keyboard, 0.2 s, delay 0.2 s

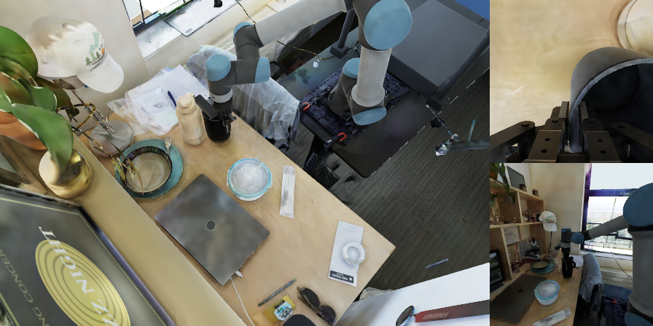R -79 1034 709, 1 100 1, -64 0 77, 7. Camera 1208, 0 89 46, 100 0 0

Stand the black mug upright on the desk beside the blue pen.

> d10 r28 s15 q4 x7
